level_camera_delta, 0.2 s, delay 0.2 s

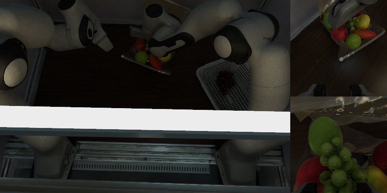R 47 1046 849, -2 97 25, 98 7 -18, 44. L -168 914 748, 31 93 21, 57 0 -82, 27. Camera 1150, 2 89 45, 100 -2 0

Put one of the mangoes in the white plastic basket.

R501499503501500498501 L500500500500500500501
